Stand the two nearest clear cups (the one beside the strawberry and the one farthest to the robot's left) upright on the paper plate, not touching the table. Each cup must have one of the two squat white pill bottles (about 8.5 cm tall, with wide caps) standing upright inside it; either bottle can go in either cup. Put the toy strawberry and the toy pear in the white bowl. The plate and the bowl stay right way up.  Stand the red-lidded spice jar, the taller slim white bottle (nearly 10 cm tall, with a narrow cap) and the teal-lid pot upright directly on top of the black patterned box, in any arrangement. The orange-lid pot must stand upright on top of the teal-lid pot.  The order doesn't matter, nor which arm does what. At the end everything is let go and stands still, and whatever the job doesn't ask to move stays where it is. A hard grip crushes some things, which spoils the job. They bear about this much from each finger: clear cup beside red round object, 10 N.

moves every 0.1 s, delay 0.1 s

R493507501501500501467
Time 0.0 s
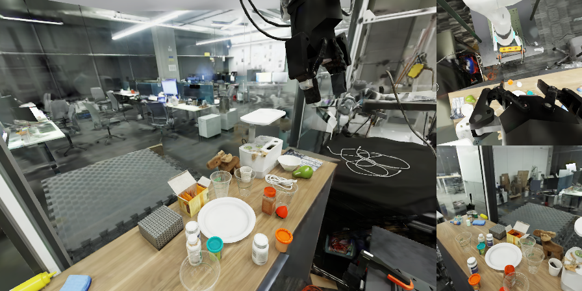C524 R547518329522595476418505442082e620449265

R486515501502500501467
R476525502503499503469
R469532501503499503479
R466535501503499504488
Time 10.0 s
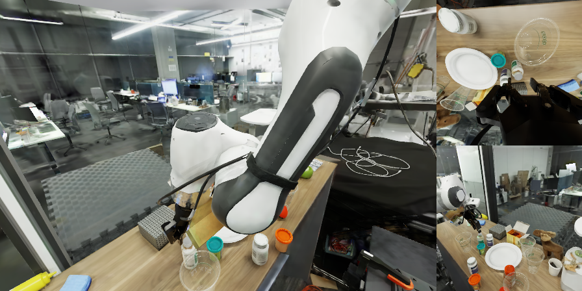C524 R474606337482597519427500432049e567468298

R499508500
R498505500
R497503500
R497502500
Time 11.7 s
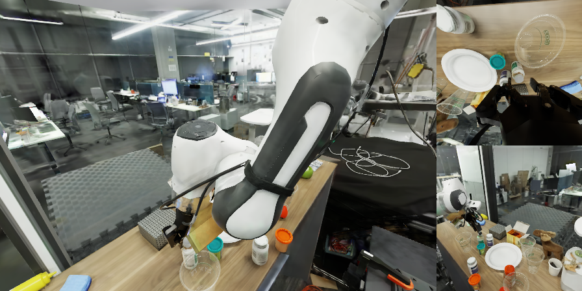C524 R473610338482597518427500432049e564471300

R494519504
R495512502
R496504501
R497500501
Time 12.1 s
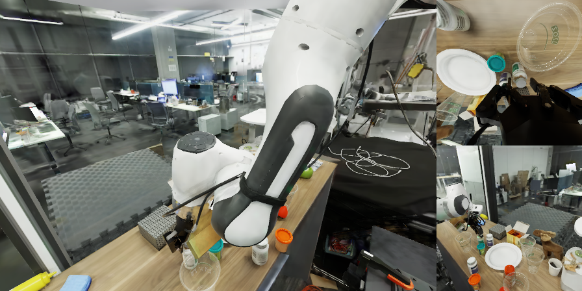C524 R472616339483597518427500432049e561474301

R499498501
hold
R501500500501501500460
R501500500500501500460
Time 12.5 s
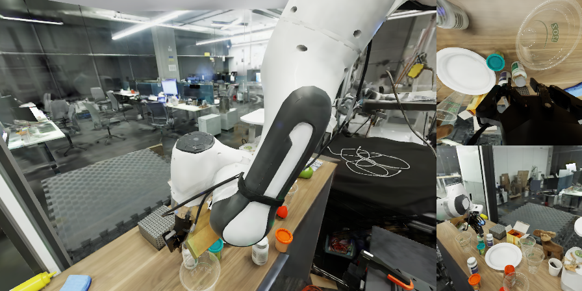C524 R472615339482597519427500432046e560474301

R501500499500501500460
R501500499500500500463
R501500499500500500473
R501500499500500500474
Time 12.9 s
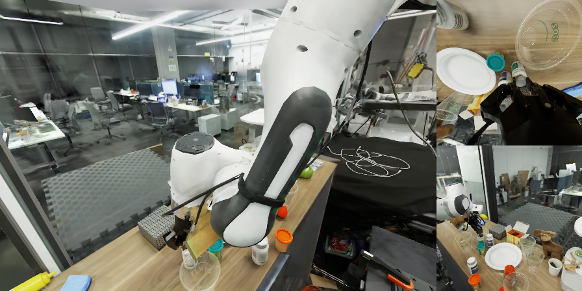C524 R472615339482597519426500432027e560474301

R500490498500500500474
R499480496500500500474
R491464496500498500490
R484450496500497499490
R476447500499495498490
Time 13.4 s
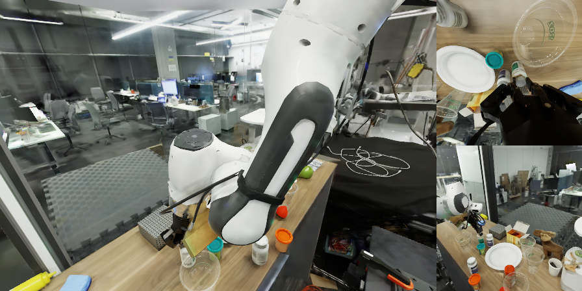C524 R469610339481596519427499432027e562472300

R471450504499494498490
R468460512499492498490
R466470517499492498490
R465478522498491498490
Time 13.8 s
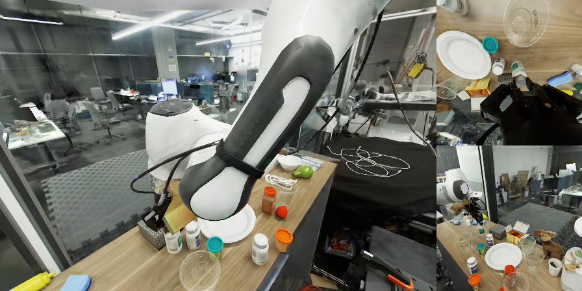C524 R460596341480596520431500428027e564470300

R462484525498491498490
R460489528497491498490
R459492530497491498490
R458495532497491498490
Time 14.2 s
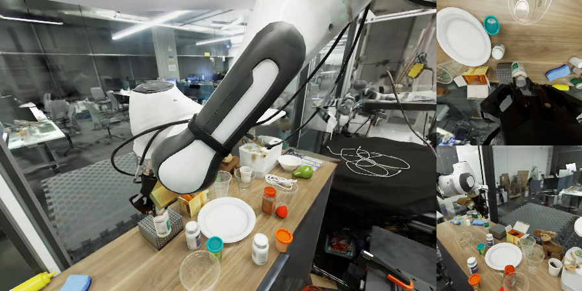C524 R450590349479596519436502423027e562474304

R458497533497490499490
R458501533496491499490
R459504532496491499490
R467505524496493499490
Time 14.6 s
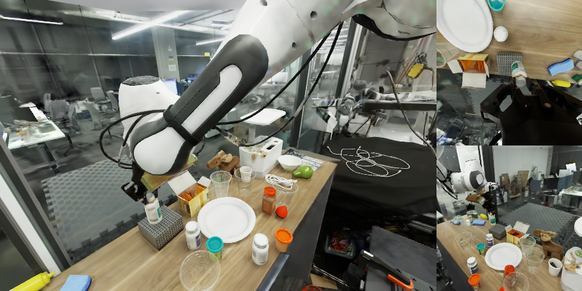C524 R441589360479596518442503419027e557482309

R472511518496494500490
R477515513496495500490
R481517510496495500490
R485513508496496500490
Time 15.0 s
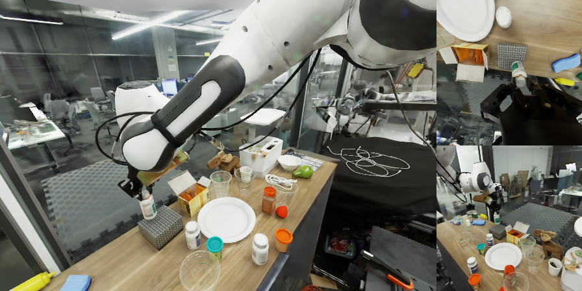C524 R435593365479596518445503417027e553491312

R489512505496496500490
R492510502496497500490
R494509500496497499490
R495508499496497499490
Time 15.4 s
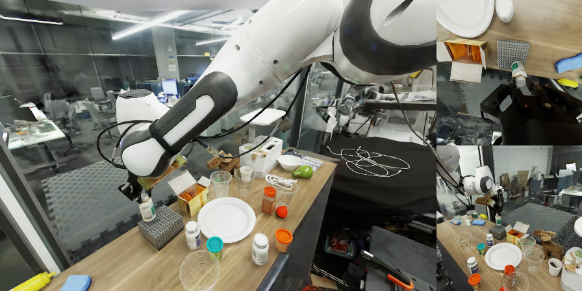C524 R433597367478596517446503416027e551495314

R495508499496497500490
R495508499496497500490
R496508499496498500490
R496505499496498500490
